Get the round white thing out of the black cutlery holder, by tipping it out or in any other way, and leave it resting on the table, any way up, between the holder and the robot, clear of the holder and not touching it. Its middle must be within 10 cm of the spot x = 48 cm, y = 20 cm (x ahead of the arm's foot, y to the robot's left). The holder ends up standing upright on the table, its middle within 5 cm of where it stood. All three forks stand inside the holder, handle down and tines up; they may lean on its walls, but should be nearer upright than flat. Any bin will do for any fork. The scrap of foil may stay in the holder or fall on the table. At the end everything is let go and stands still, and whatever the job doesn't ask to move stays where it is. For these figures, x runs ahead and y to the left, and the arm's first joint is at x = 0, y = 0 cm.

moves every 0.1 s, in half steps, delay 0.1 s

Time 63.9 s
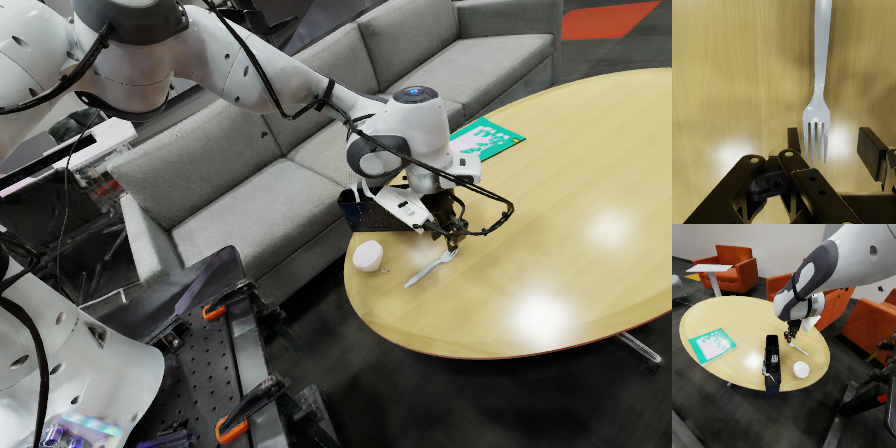C538 R511647385498600500453499588048e422507374

R514550498
R520550499
R525544501
R526544503
R524542504
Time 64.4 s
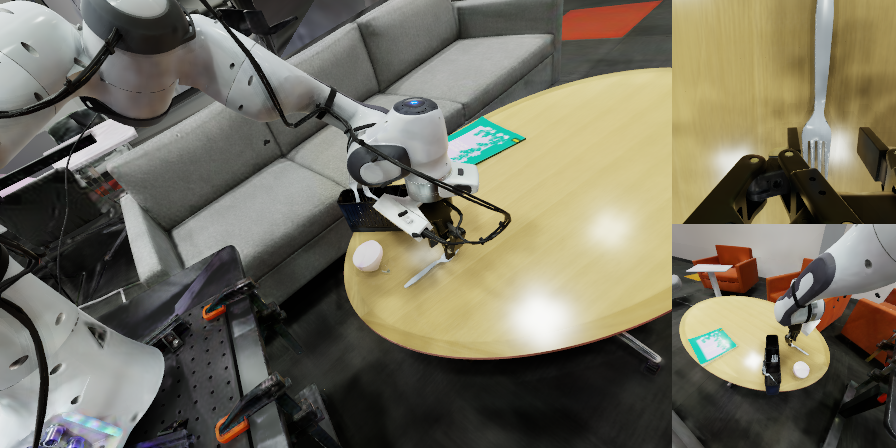C538 R510651384497600500453499588048e423509374

R524542504
R522540505
R522538505
R522534505e520530486
R522530505e520526486
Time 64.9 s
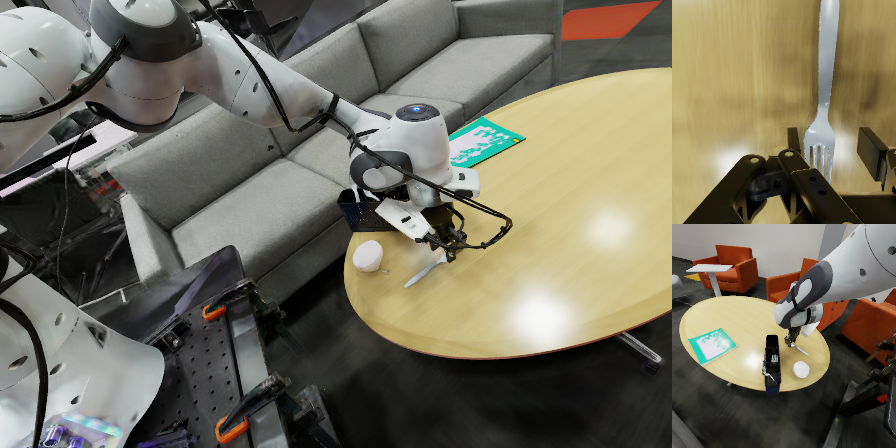C538 R510654384498600500452499588048e424512373

R521526503
R521522499
R521518499498500496460
R520518499496500497460
R517518499496500497460
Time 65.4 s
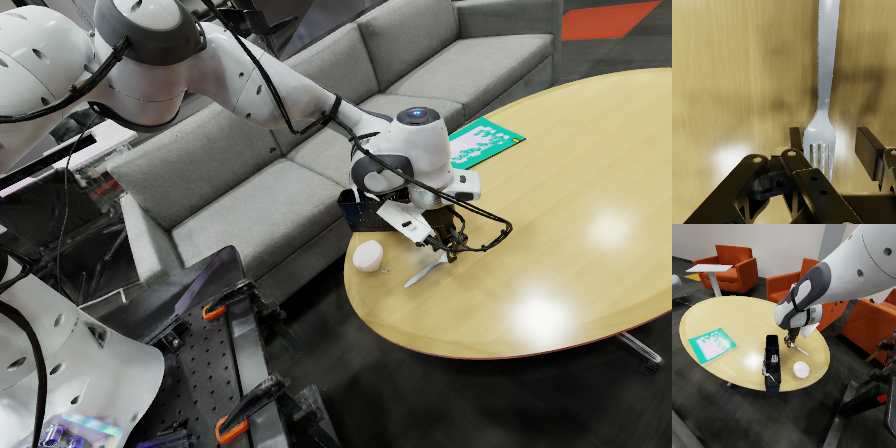C538 R511655385499600501453498588036e425512372

R512516497496502497464
R505514497497502499473
R503512496497502499476
R500512496497500499476
R500512496499500498476
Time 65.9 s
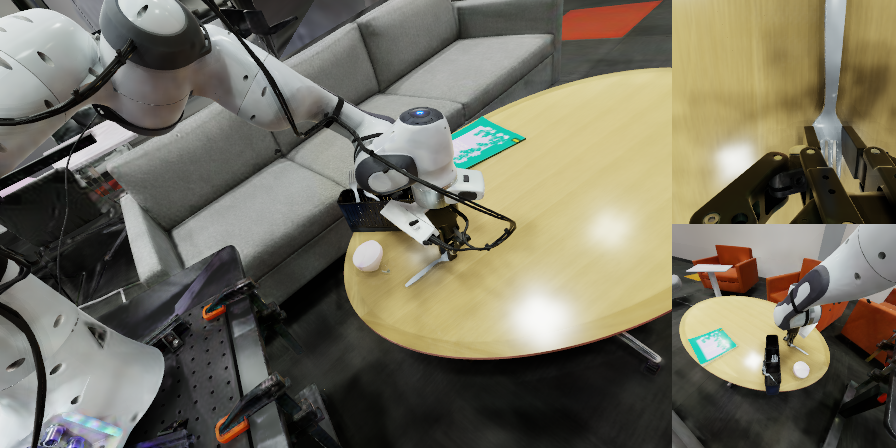C538 R513656385499600500453500588024e426513372

R500512496
R500512496
R498512496
R498512496
R498512496
R498512496
R498512496
R498512496
R498512496
R498512496
R498512496
R498512496
R499464503505496496490
R498416510510490493490
R494380525520482486490
R483350539532474483490
R471344545538470482490
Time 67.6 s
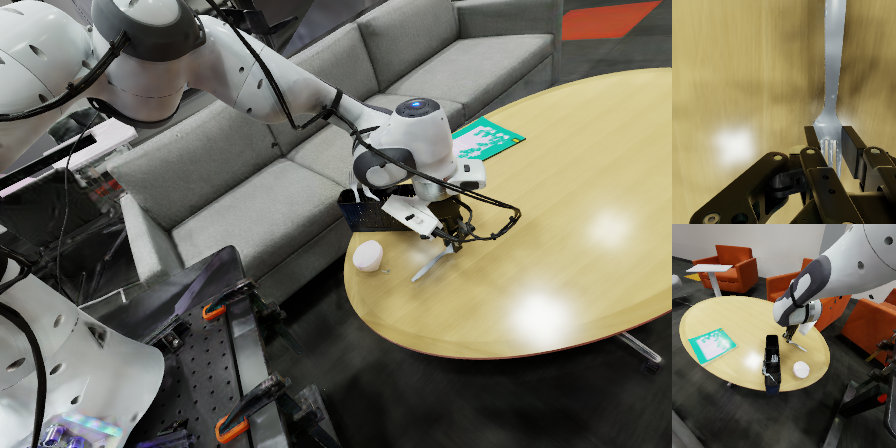C538 R518647389508600506448499585023e426506371

R457350545541466483490
R454358542542466480490
R455366539542464480490
R458372538541464478490
R463376538541464478490
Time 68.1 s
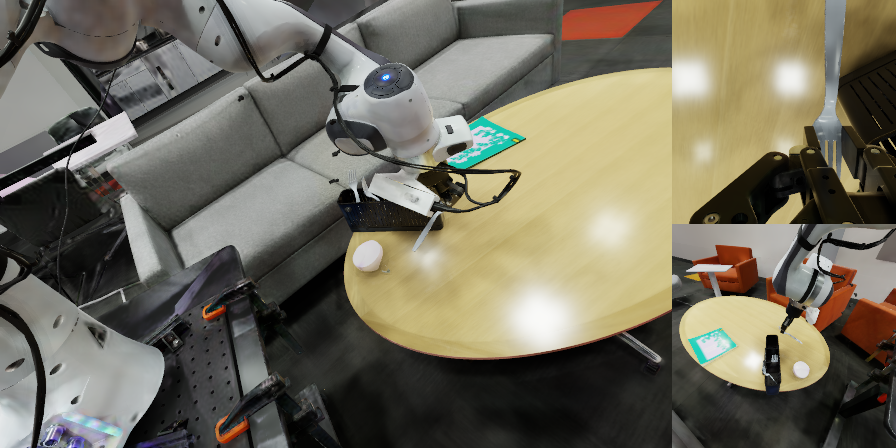C538 R517625399517593532431489571023e425486368

R463380540542464478490
R463386544542464478490
R464392546544462477490
R465398548543464475490
R466406549545464474490
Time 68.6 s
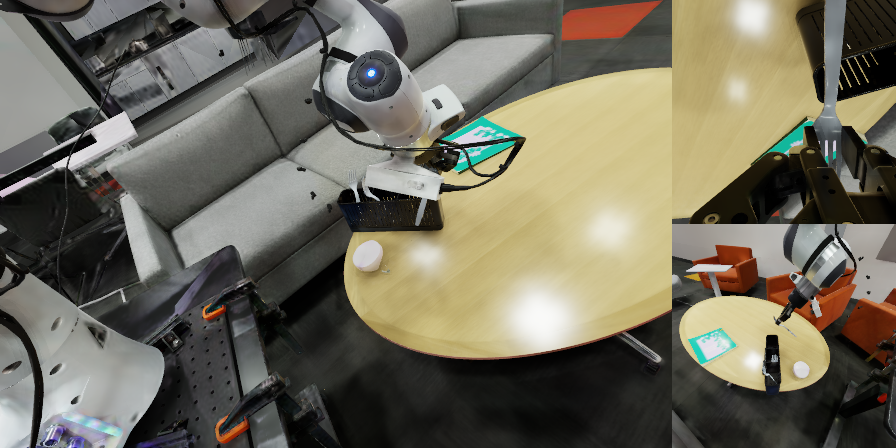C538 R516608408520580556416485552023e426473362

R468412549544464472490
R470422550544466472490
R473430550544466472490
R477444549543470473490
R479456543538474473490
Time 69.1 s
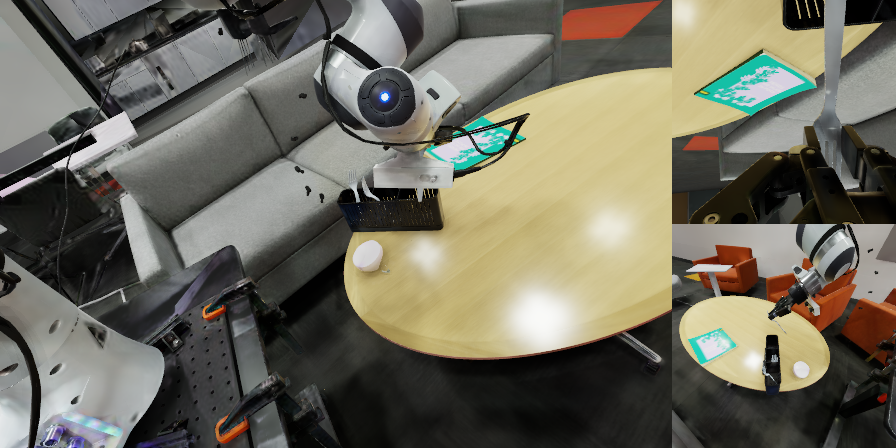C538 R514597418515561578405488528023e428469357

R482468537533478476490
R485480525523486483490
R488490521519490484490
R492492521519490484490
R494494525519490484490
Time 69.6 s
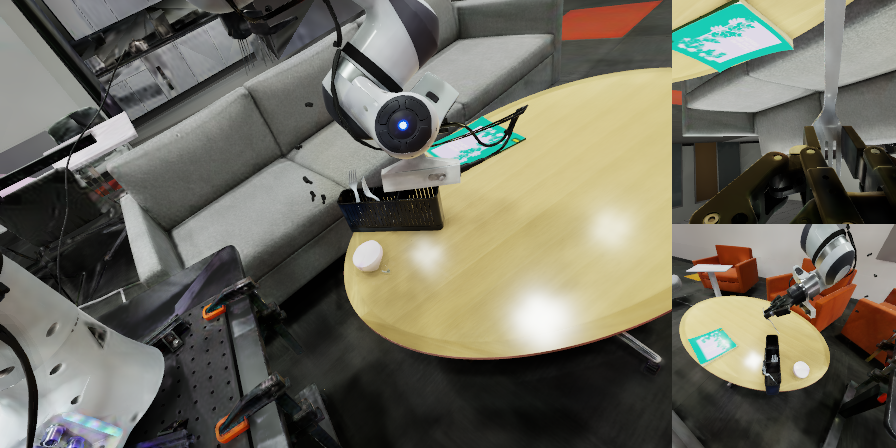C538 R512593423510549587402493516023e431470355

R499496525519490484490
R501498521515494486490
R502498519515494486490e501526517
R502496519515494486490e500526518
R502496514512496488490
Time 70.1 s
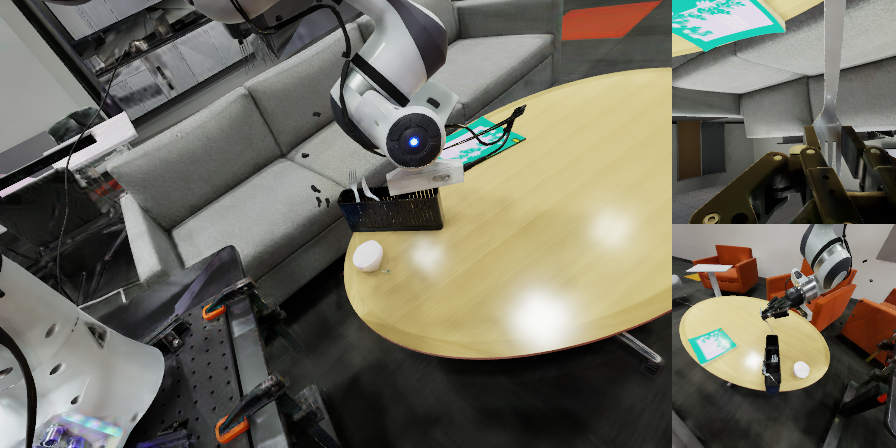C538 R511593426507541591401496510023e433473356

R504496509508498489490
R503494505506500490490
R502492504505500491490
R501492502505500491490
R501492502505500491490
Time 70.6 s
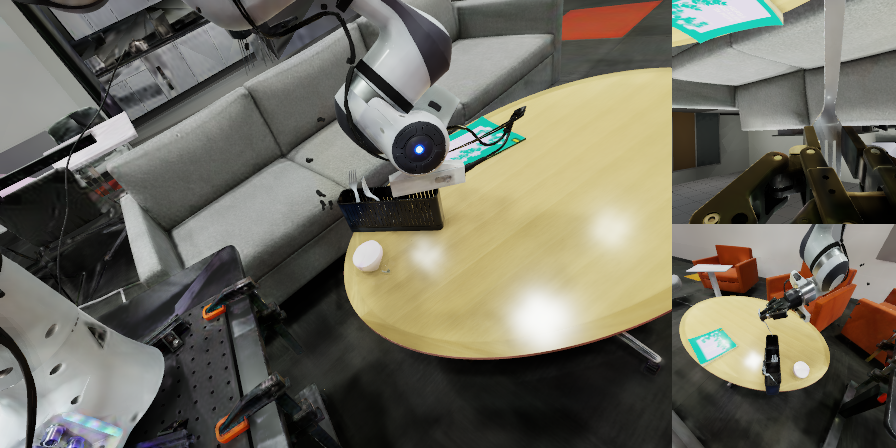C538 R512593427507539592400497509023e434475357

R500496500504500494490
R496498500
R493500499
R495500498
R496498497
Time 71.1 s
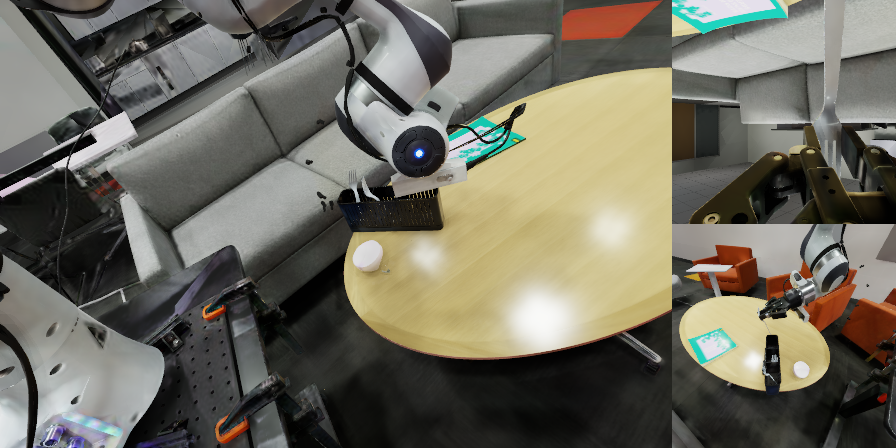C538 R512593428508538592400500508023e433476358

R498498496
R498498496
R499496498
R500496500
R500496500
R500496500
R500496500
R500496500
R500496500
R500496500
R500496500
R500496500
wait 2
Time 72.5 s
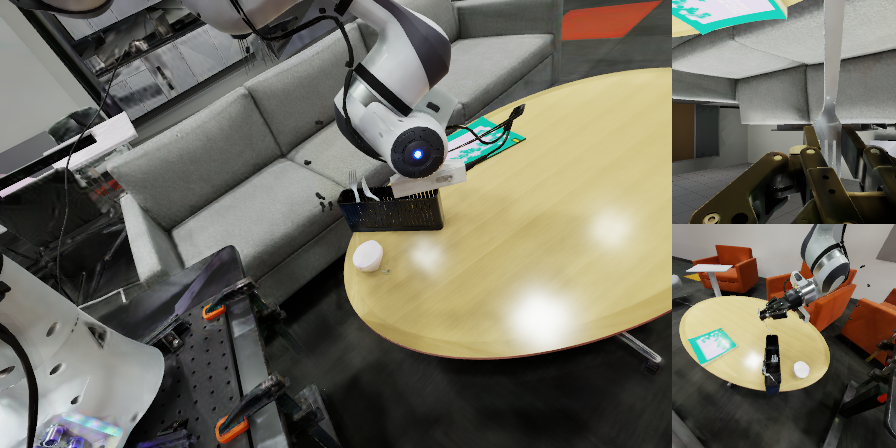C538 R512593428508538592400500509023e433476358

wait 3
R498530496
R497560495
R497586493
R498608492
R502620495e519604531
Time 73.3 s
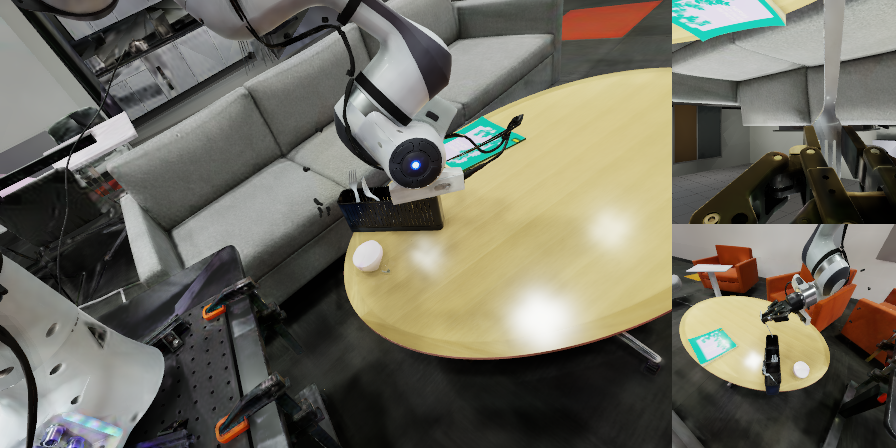C538 R510599425508538592400499510023e434479358

R506620499e515612533
R508616503
R511608504498496496490
R512586506498496496490
R512564507498496496490e496576524
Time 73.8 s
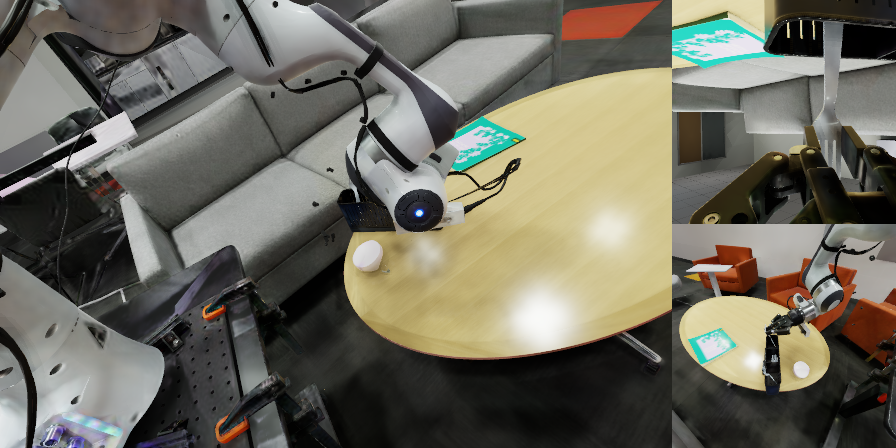C538 R509616424509537592401498511023e437491361

R512544507498496496490e492558521
R511530508498494496490
R506524508496494497525
R504522509496494497525
R502522510497496499525
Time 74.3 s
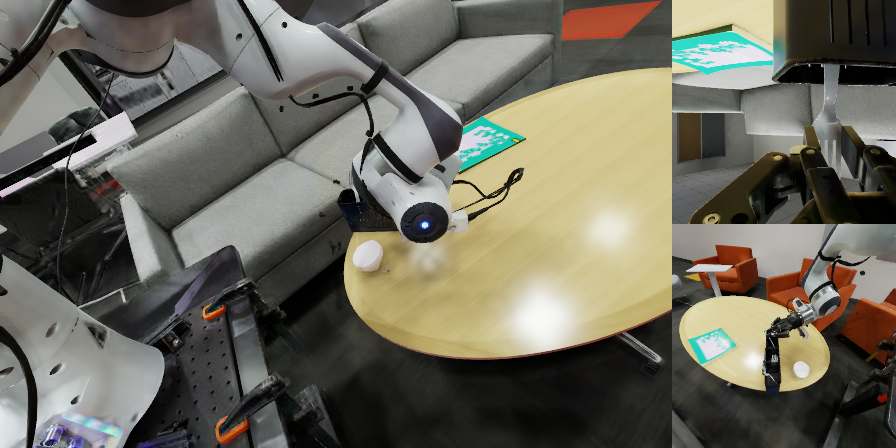C538 R510619423510537592401499511031e437496363

R502524508497496499517
R502522508497496499509
R500518504
R502510504
hold
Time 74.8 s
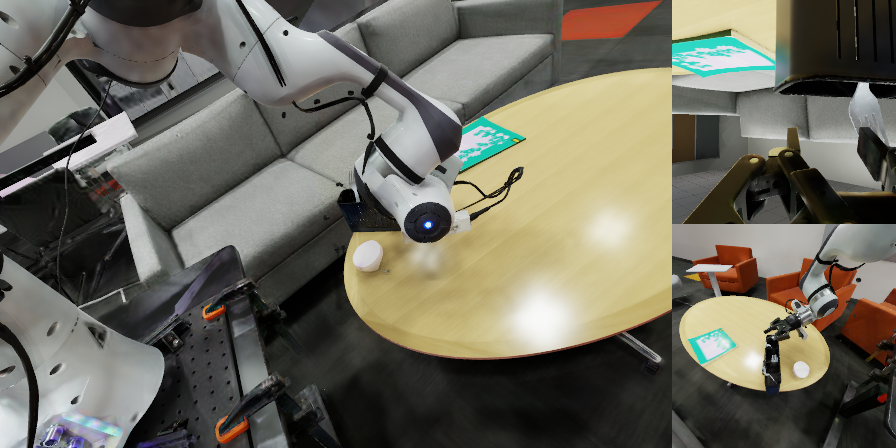C538 R510622425508538592400501508048e436499364

R504496498
R504494498
R501494497
R499496498
R496460482
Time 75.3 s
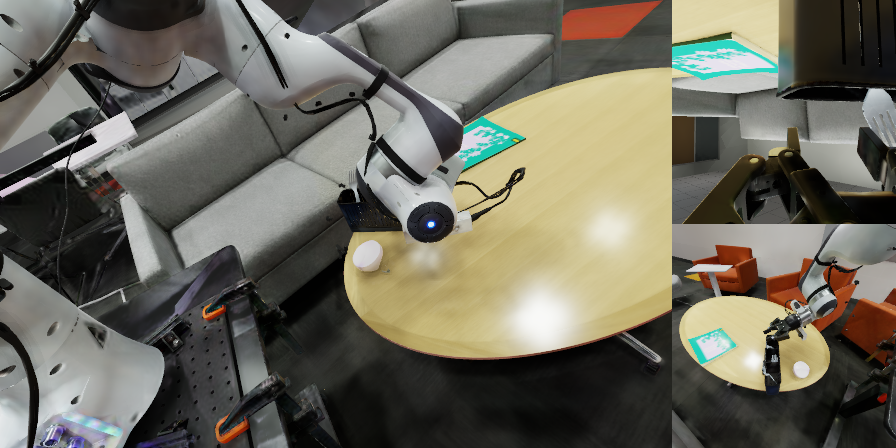C538 R511622425508538592400500509048e436499364

R495424467
R493388457
R487364453e463380496
R477360460e454376496
R467368469
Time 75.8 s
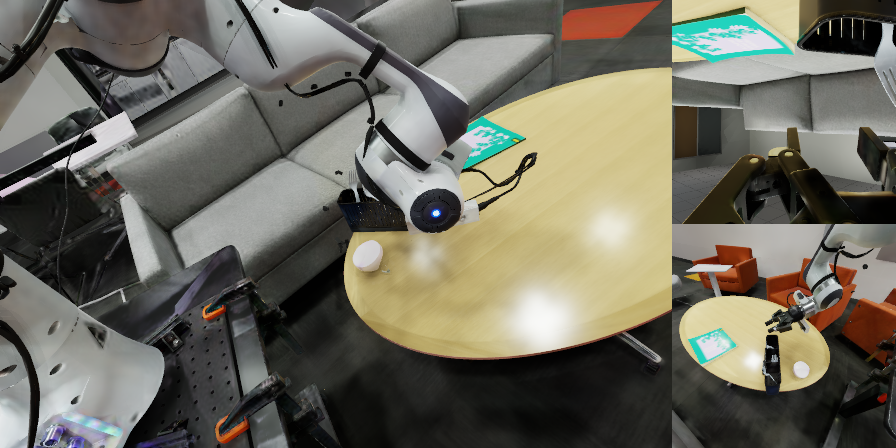C538 R515607419509536593400502510048e434491363

R461400479
R460426481
R465456483
R471476485
R474488488
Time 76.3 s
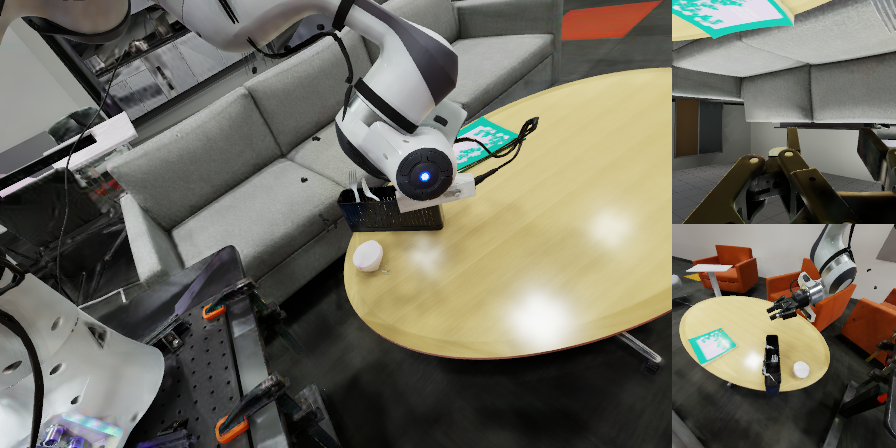C538 R513594418510537593401501510048e429480363

R478492491
R479490492
R482488495
R489488496
R495492498
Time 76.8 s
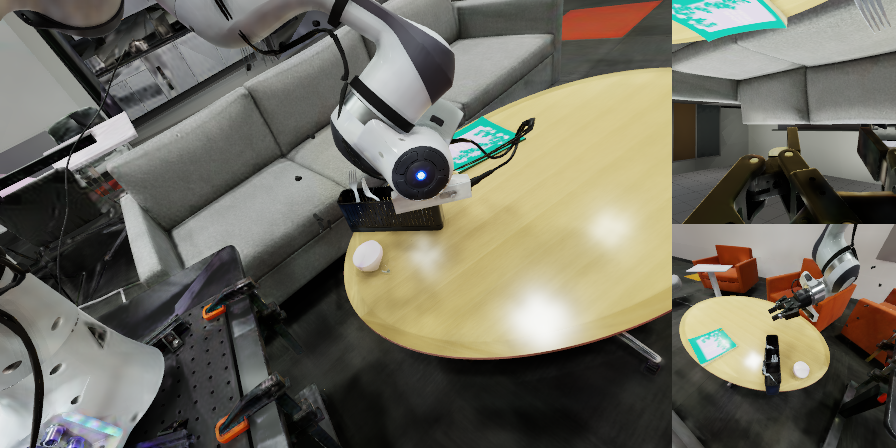C538 R510593417508538592400500509048e428478363

hold
R500504500
R503508501
R503508501
R504506503
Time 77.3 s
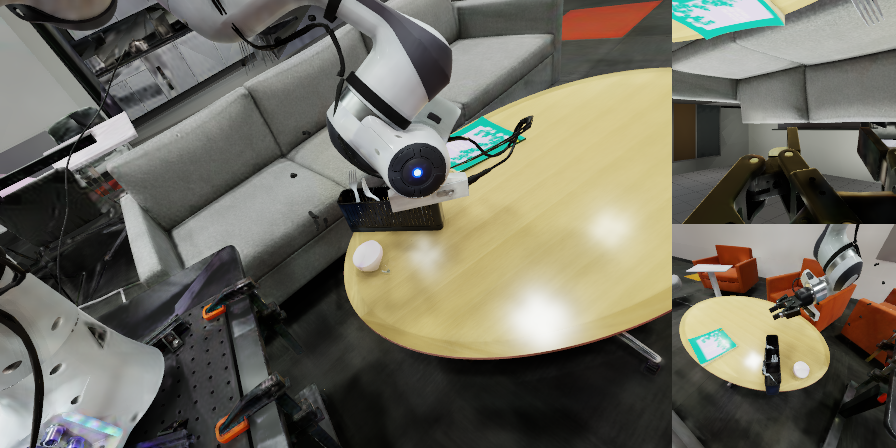C538 R509593416508538592400499509048e428476362

R504506503
R504504503
R504502503
R505502502
R505502502
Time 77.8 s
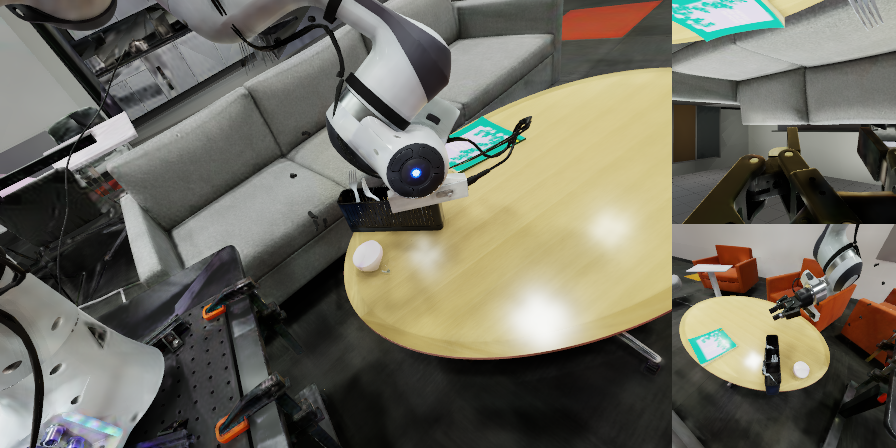C538 R509593416508538592400500509048e428476362

R505502502
R505502502
R504502500
R504502500
R504502498
R502504499
R502504499
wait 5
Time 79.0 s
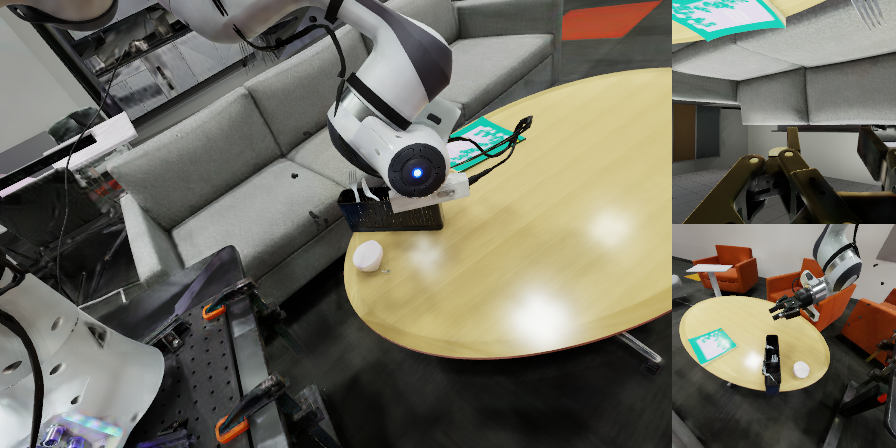C538 R510593416508538592400500509048e428476362

hold
hold
hold
hold
hold
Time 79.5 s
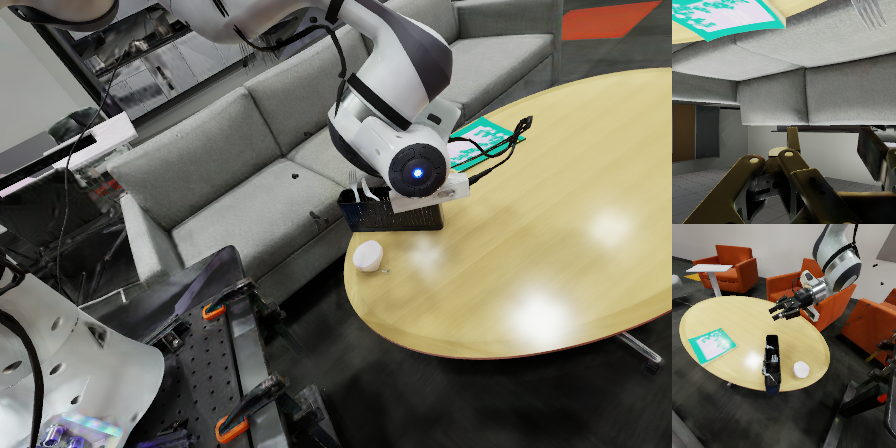C538 R510593416508538592400500509048e428476362

done
